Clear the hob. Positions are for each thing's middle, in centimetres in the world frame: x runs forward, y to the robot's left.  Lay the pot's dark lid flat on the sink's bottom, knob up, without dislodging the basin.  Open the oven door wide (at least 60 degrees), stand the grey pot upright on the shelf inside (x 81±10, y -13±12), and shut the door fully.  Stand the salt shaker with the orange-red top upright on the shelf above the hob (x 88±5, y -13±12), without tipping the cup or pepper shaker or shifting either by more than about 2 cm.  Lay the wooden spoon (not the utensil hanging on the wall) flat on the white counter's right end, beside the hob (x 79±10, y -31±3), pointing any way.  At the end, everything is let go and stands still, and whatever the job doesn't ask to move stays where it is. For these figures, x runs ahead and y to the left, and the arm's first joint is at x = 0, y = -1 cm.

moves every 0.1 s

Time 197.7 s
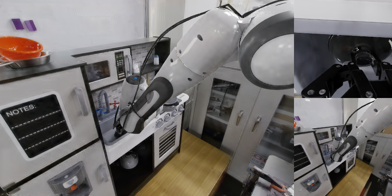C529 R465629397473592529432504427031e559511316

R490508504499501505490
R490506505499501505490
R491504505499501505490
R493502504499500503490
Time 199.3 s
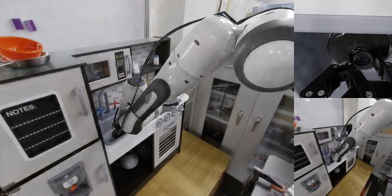C529 R462631397469591528431499427043e559513319

R501500499500500500514
R503499502501500500505
R503498503
R503498503
R503498503
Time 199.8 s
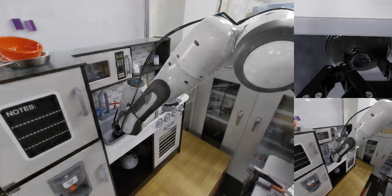C529 R462631397469591528432499427053e559514319

R503498502
R503498502
R502498501
R501498500
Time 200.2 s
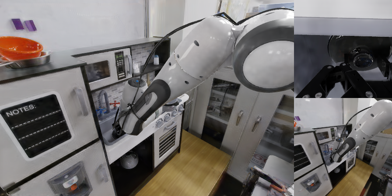C529 R463631398469591528431499427053e559513319

R507481494
R512464488
R519443480
R525427473
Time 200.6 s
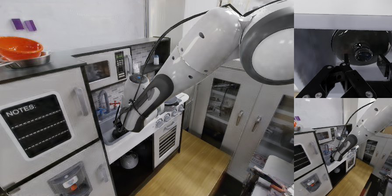C529 R465625397468590530431500427053e561508317

R539426468500499500508
R536446471500499500508
R548454470500498500506
R551470474502497501500
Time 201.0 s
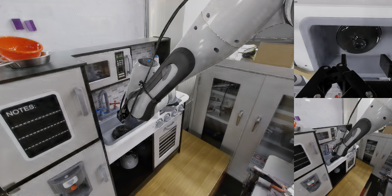C529 R474609392467589530431499427061e571494311

R555478478504497503500
R556484480505496504500
R543487483503497503500
R541487487503496504500
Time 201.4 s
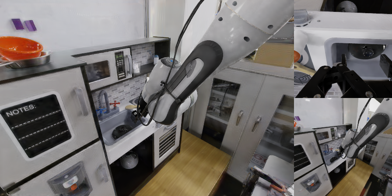C529 R489607389464587533433500426061e580486309

R539485491504495506500
R543485495505495507500
R535485497504496506500
R535485504505496506500
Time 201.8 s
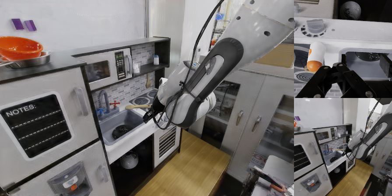C529 R501607389458584535435499424061e589482314

R533483510506495507500
R533484515507495508500
R528486514506495507500
R521488515505496506500
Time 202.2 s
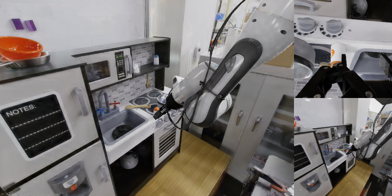C529 R512605394452579539438500422061e599481321

R511489514504496506500
R504490514503497506500
R500492513502497506500
R498493512501498506500
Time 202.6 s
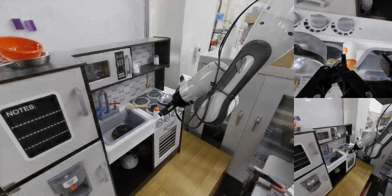C529 R518604398448576540441502419061e605482325

R496493510501499506500
R495493510501499506500
R494492509501499505500
R494492510501499505500
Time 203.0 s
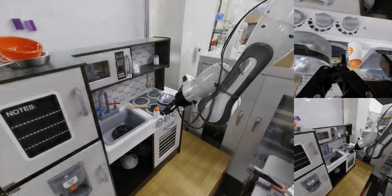C529 R520604401446574541442502419061e607483328

R494491511501499505500
R493491509500499505500
R491492508500500504500
R489492506499500504500
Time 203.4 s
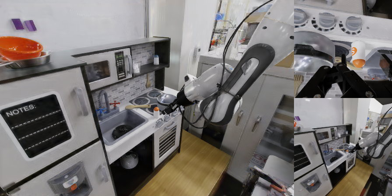C529 R521604402445573541442502418061e608484329

R488492505499500504500
R488491505499500504500
R489492505499500504500
R491493505
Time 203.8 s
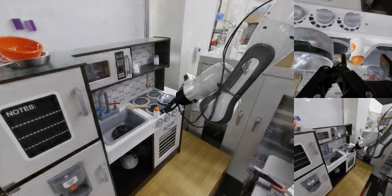C529 R519603402443572541442501418061e609484330

R494497504
R497499502
hold
hold
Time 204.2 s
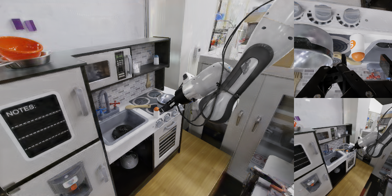C529 R518602403442571540442499418061e609485331

hold
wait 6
R493511506500500499490
R486519511500500499490
R482522514501500499492
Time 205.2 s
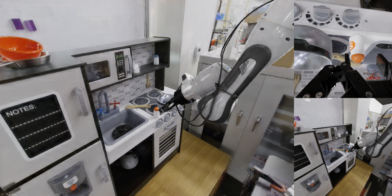C529 R516603404442571540442498418050e608486332

R480525516
R481525516
R484522516
R487519516
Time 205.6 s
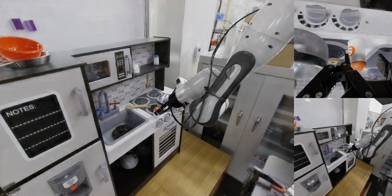C529 R511609406442572539442497418051e604491337

R490516515
R492514513
R493513512
R493512510
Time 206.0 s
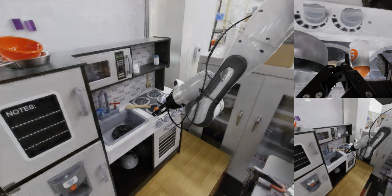C529 R509612409442572539442497418051e602494340

R494510509
R496508507
R498506506503500499500
R500504506503500499500
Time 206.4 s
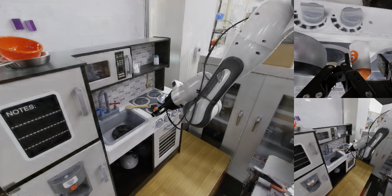C529 R508613409442572538442497418051e601495341

R501503505503500499500
R501503505503500499494
R501503503502500499494
R500502502502500500493
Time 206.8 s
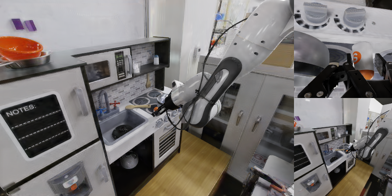C529 R508614410442572540443499418044e600496341

R500500501
hold
hold
R501499500500501500460
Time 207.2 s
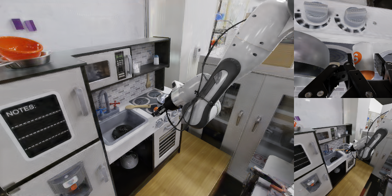C529 R508614411442571540442500418041e600496341

R500499500500501500460
R500500499500500500461
R500499499500500500468
R500499499500500500469
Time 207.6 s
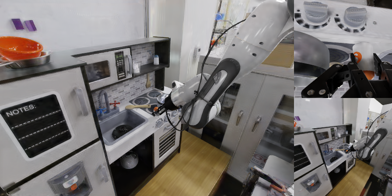C529 R508614411442571541442500418032e599496341

R500499499500500500469
R500499499
R501499499
R501481501
R502462502
R507442511
R513430518498501499490
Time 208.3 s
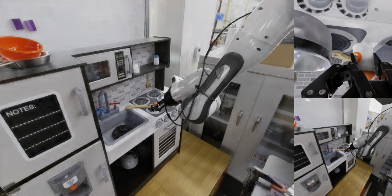C529 R507608413441569542442501418032e601493339

R522428528497502498490
R528431535498503497490
R530435538498504498490
R528439539498503498490
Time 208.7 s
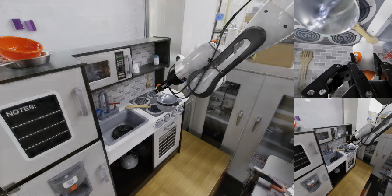C529 R513584425443569543440500420032e616485333

R525440540498503499490
R524439542498503499490
R514442547
R504445552499501499490
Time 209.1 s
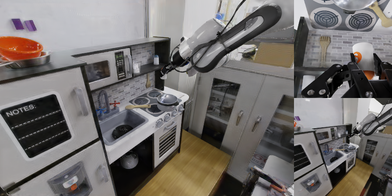C529 R520566438445570545437501423032e625484332

R488461550
R477475547
R470487544
R476496535
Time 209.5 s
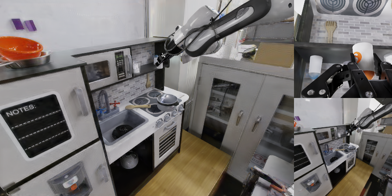C529 R514557450445570545436500423032e623488337

R475500534
R477502533
R478502533
R481502531
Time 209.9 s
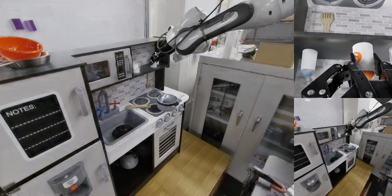C529 R505557456444570544438499422032e617494343

R485502528
R491505524
R496507521
R499508518500502498490
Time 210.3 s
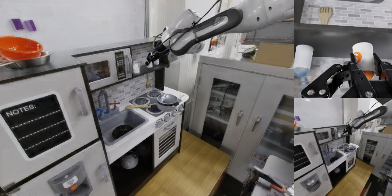C529 R500559460443570543438498422032e613499347

R501508516500502498490
R501508515500502498490
R501507514500502498490
R502507514500502498490
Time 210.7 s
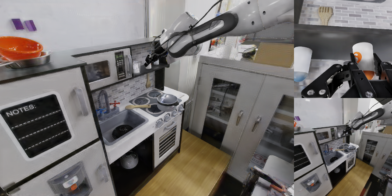C529 R499561461443570543438499421032e611501349

R504505512500502498490
R505503511500502498490
R507501510500502498490
R507500509500502498490
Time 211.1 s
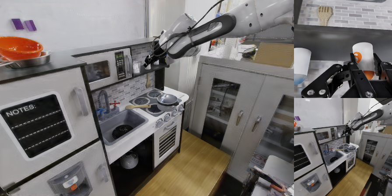C529 R498562462443570543438499421032e611502349

R507500509500502498490
R507501509500502498490
R506501507499502498490
R504501505
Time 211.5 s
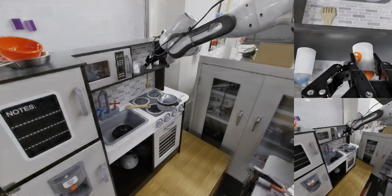C529 R499562464445571544437500422032e611503350

R502500502
hold
hold
hold
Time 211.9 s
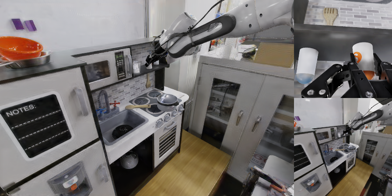C529 R500562465446571544437500423032e611503350

hold
hold
hold
hold
R500500500500500500521
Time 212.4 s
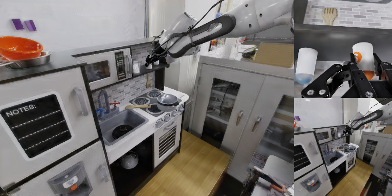C529 R500562465445571544437500423032e611503350

R500500500500500500521
R500500500500500500521
R500500500500500500514
hold
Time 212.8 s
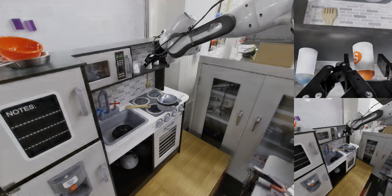C529 R500562465445571544437500423053e611503350

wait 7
R511497490
R523493481
R527492477
R535489468
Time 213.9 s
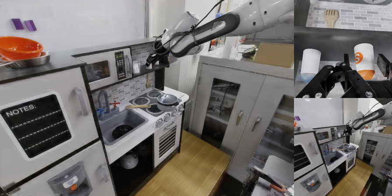C529 R503561463445571544436499423053e614501348

R540489462
R543489456
R535493462
R535502461499500501492
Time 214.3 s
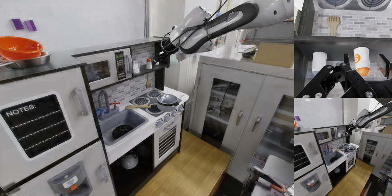C529 R512557457445571544436498423053e621494343

R535508459498501503492
R538513456498501504494
R539521458496503506500
R537529460495505508500
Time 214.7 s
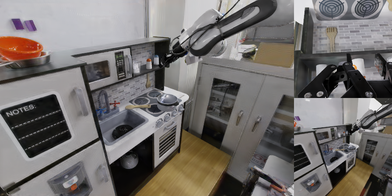C529 R520560449442570542434491425045e629489337

R534534462494505510500
R524525470496504507500
R520525472496504509500
R518525473495504511500
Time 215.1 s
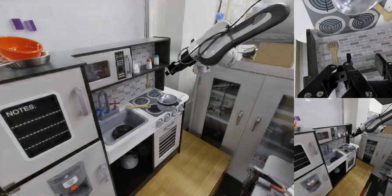C529 R529569441440569541431481430045e636488335

R520530471494505513500
R522533471493506515500
R523533472493506516500
R521531472493506516500
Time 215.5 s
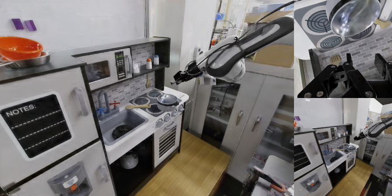C529 R536582433434565538429465438045e646493338

R519530473492507517500
R518530473492507517500
R516527476493506516500
R516528478493507516500
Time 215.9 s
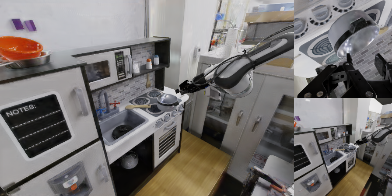C529 R542593426429560536431449448045e658503341

R516530480493508517500
R514527483494507515500
R513529484493507516500
R512530486493508517500
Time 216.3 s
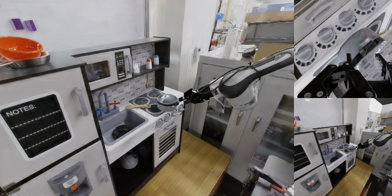C529 R546605422424555535435435461045e668517344

R510523489495507514500
R508525491494508515500
R507527492493509517500
R506519495495507514500
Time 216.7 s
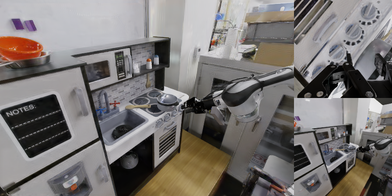C529 R549616418420549535442423474045e675533344

R505522498494508515500
R505525503492510516500
R504517505495508513500
R502521506494509514500
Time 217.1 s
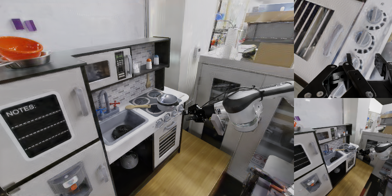C529 R550626417417543536450414488045e680550342

R502525506492509516500
R503532506489510518500
R503536506488511520500
R500534509486512516500
